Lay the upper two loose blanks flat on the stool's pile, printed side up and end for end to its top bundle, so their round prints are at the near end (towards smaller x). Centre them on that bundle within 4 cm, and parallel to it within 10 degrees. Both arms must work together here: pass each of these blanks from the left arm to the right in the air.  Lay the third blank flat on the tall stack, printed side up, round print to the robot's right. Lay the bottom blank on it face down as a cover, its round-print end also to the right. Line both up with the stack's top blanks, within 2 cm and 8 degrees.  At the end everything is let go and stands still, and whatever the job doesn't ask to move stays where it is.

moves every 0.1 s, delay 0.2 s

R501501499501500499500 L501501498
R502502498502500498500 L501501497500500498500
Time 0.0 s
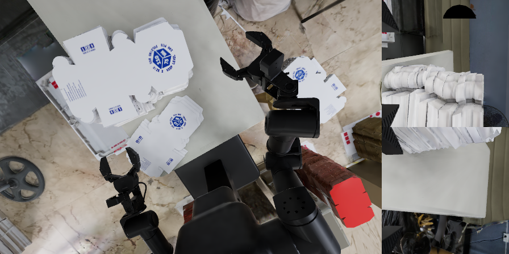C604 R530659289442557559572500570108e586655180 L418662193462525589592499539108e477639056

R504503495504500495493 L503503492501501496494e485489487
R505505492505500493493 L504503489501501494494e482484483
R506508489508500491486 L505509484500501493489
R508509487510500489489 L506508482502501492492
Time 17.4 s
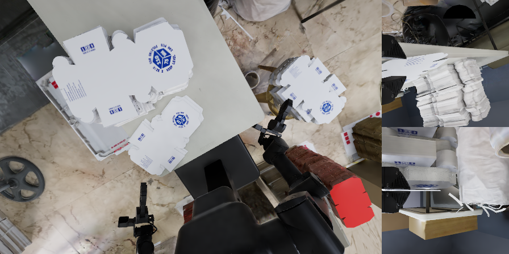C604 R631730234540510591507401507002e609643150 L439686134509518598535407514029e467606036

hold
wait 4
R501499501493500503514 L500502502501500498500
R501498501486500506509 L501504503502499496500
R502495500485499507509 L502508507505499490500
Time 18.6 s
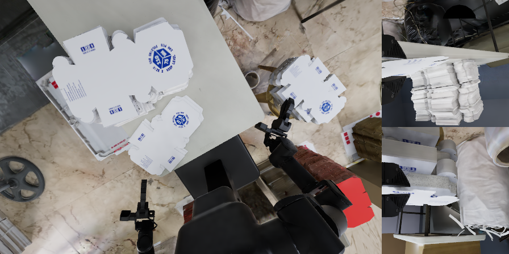C604 R632731235538539584519408534014e622630146 L439690138509508599516401506029e464614039

R502497503485499506506 L503510516504499490494
R501497500491499503500 L502505518502499494489
R500496498 L503502519501500498492
R497501490 L502500515501500499492
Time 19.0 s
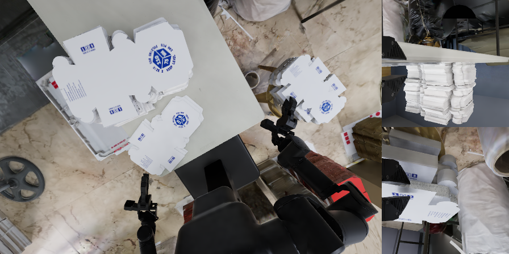C604 R632730236533557575526418551021e630621147 L440694144508500600501400500023e461622043

R496501487 L502499511500500499495
R493498482 L502499505500500500482
R492494480 L502499502501500500483
R491488478501499500500 L501500501500500500490
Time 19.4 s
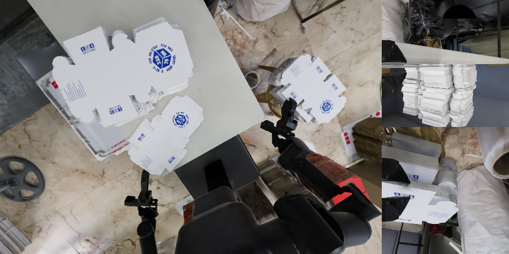C604 R630729232533557575526418551022e630619146 L440694148508500600501400500010e461625044

R490483478
R487479479503496499500 L501496500
R483476482506493498500 L501492500
R481477481508490497505 L501480504500503500499
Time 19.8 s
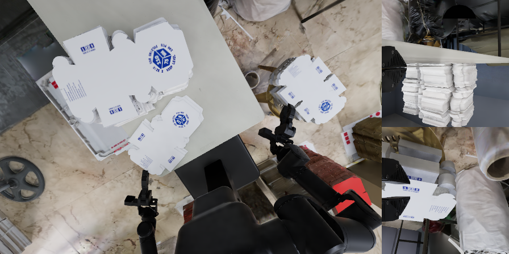C604 R625721225530553580522415548022e631614140 L440693148508500600501400500001e461623044

R479478483510488496505 L501471508500505500499
R479480484511488496506e497495490 L501465514501509500499
R479480485511488496500e497497491 L502464517500512500499
R479478486510489496500 L501472514500510501499
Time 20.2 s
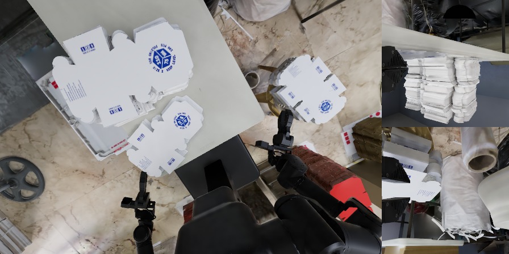C604 R616712220519539590512408537026e631610138 L441683151515500599500400500001e457619042

R478476489509489497500 L501482508501506500499
R484484492505492499500 L502492504500503499499e497499500
R485482495504492499500 L501496502
R480474497507491500500 L500498501
